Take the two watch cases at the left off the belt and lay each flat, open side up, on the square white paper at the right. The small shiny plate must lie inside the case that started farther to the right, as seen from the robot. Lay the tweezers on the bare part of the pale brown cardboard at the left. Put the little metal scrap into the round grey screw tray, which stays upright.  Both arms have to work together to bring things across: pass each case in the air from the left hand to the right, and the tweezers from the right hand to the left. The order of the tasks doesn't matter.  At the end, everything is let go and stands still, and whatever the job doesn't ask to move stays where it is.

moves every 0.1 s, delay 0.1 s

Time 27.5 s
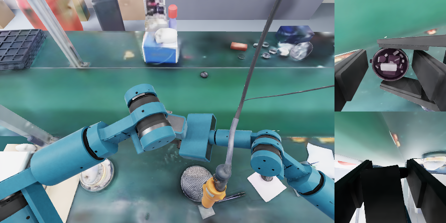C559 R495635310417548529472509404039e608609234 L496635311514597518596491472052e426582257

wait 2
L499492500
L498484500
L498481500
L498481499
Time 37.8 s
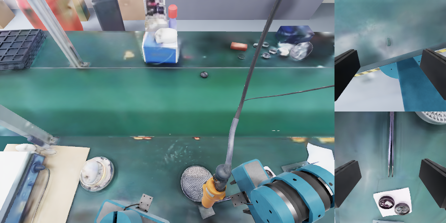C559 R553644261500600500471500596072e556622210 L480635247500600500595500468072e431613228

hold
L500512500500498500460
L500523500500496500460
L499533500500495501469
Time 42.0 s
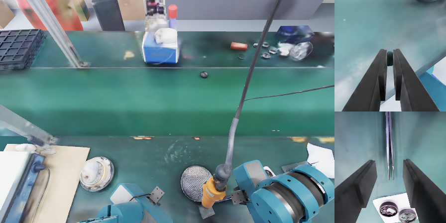C559 R555650262500600499477501597031e563625209 L488643256521597510573491433007e418617230

Re521502507 L519498523509525489500e483503501
R503500500 L520498523509525488500
L520498523509526488508
L519499522509524489500e487498505
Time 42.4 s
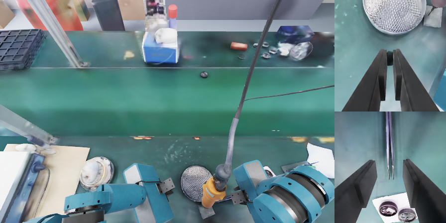C559 R555650262501600499476501597031e567626210 L498642266544589510537492408007e409617234

Re521501508 L518499521508521490500e494499502
Re523501508 L520505515505516492500
R503500501 L520513510504511495500
L521514505503506497500
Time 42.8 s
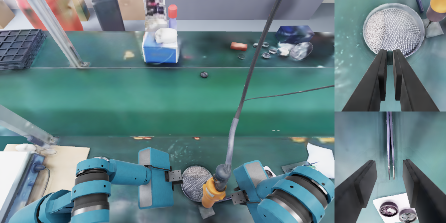C559 R555650262500600499477501597031e572626211 L507644273558581503508499400007e406616236

L519517502501503499500e517504492
Re519500507 L516515500e517504490
Re521499508 L514514499
L507507500
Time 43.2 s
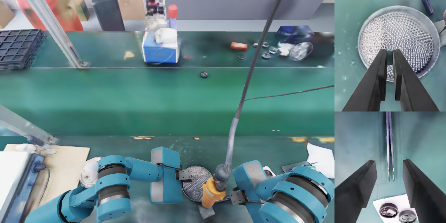C559 R555650262500600499477501597031e575626213 L515650275560580503503501400007e411616234

L501501499
hold
hold
hold
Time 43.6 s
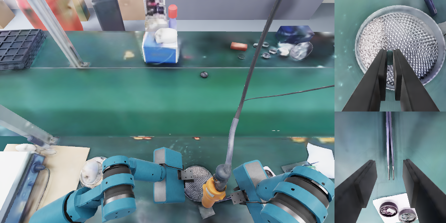C559 R555650262500600499477501597031e576626213 L516651275560580503504501400007e412616234

hold
hold
hold
hold
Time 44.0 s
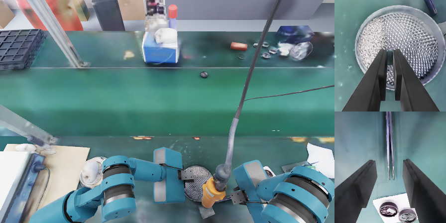C559 R555650262500600499477501597031e577626213 L516651275560580503504501400007e412616234

R500507500500499500492 L500500500500500500514
R501513501500499500492 L500500500500500500514
R502513500 L494490502500500500506
R502511500 L488480504
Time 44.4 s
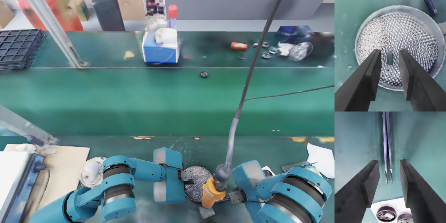C559 R555653263500600500476500597025e579626212 L516650274560580502503500400020e411616234

R501509499e514501499 L484473508496498498512
R500507499e515500501 L482468511493496496512
R502504500500500500482 L487475514487493493500
R501501500500500500482 L493483516481490490500
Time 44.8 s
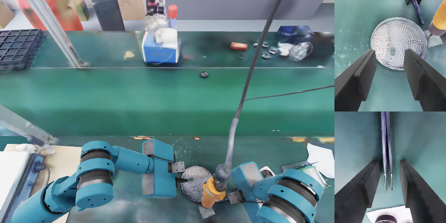C559 R555656263500600500476500597019e583627211 L509639277563577497507491401032e408614238

R500499500500500500493 L495486518477488488500
R499500500 L496487518475487486500e485494508
Re508498504 L496488517475487486500e483494508
Re510498505 L494490518475488487500
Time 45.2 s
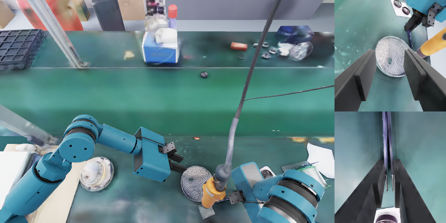C559 R555656262500600499476501597010e583627211 L508633284578561484518454413032e405612240

L495489518474488487500
L496488518474488487500
L496487518475488487500
L496488518475487487500e493503497
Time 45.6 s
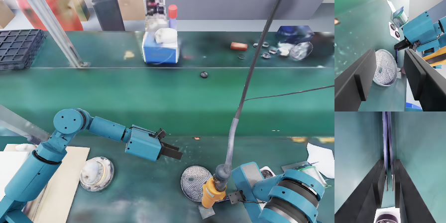C559 R555656262500600499476501597010e585626212 L505628292591537481520421442032e403612240

L496488518475487486500e492504496
Re508498504 L494489517475488487500
Re509498504 L495491515477490489500
L497492514480491489500
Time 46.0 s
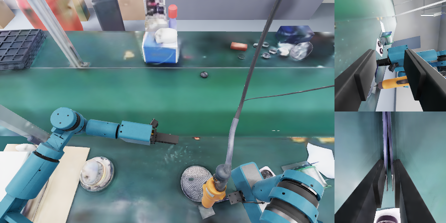C559 R555656262500600499476501597010e587626213 L504622300599512489510403479032e402613238

L498494510487493492500
L498497505492496496500e492504496
L499498502495498498500e491502500
hold
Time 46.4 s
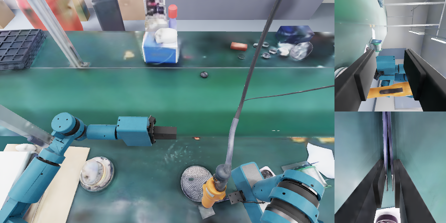C559 R555656262500600499476501597010e587626213 L503620303600500497500400499032e402616235

hold
hold
hold
R503489500
R506479500500499501491
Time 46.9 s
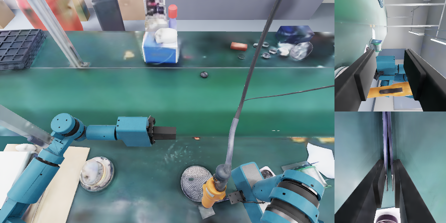C559 R555655262500600499476501597010e588626214 L503620303600500498500400499032e401616235

R508471506504495508491
R510466510506491514491
R509469517510487519491
R504473522513484523491
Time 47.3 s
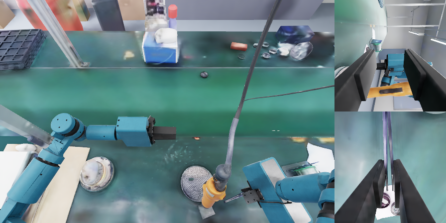C559 R558643265484599505465489593010e592624217 L503620303600500498500400500032e401616235

R497478526516484523491
R490483531518485523491e511508484
R488485531519485522491e503509483
R485484531519486522491
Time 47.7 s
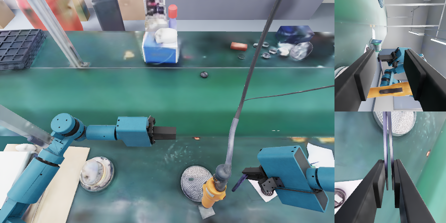C559 R555633278448583522453451574010e601626213 L503620303600500498500400500032e401616235

R480485531518486523491
R476486531518485523491
R468488531518484523491
R461488531518484523491
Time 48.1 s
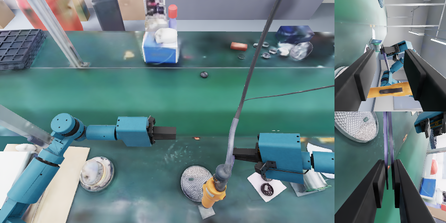C559 R545626292418552525462418543010e599628210 L503620303600500498500400500032e401616235

R454489528516484522491e470491526
R448491526515484521491e468484535
R452491523513486519491
R460492520510488515491
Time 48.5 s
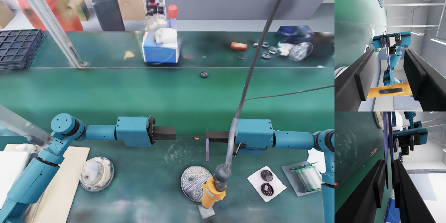C559 R523622305401514509487401509010e589622223 L503620303600500498500400500032e401616235

R472494515507492511491
R481495510504495507491
R491497504502498503491
R498499501
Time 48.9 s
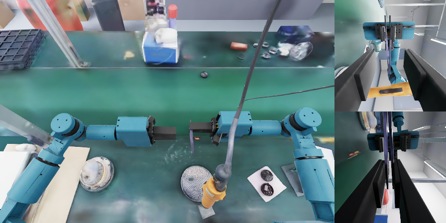C559 R514620309400502502498400500010e585615233 L503620303600500498500400500032e401616235

hold
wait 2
L508500493500500500496
L516500486
L521500485
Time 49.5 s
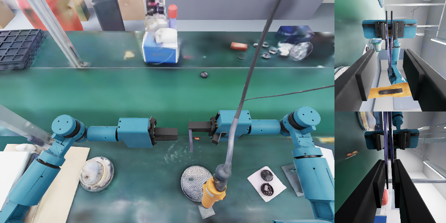C559 R514619309400502502498400500010e584615234 L506620301600500498500400500029e402617233

L523500488
L520500493e500499502
L516500497e497496507
L507501499501500501478
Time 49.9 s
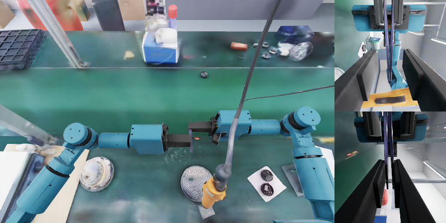C559 R514619309400502502498400500010e584615234 L514620297600500498500400501029e405618231

L501500501501500500478
L500500500500500500490
hold
hold
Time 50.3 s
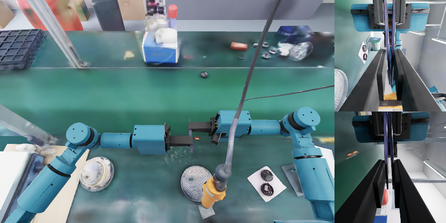C559 R514620309400501502499400500010e585615233 L515620297600500498500400500008e404618232

hold
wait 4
R500500500500500500518
R500500500500500500518
R500500500500500500511
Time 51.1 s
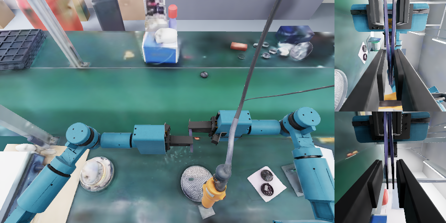C559 R514619309400501502499400500021e584615233 L515620297600500498500400500008e404618232

hold
hold
hold
R509501500500500500516 L489500500
R518500500500500500516 L478500500
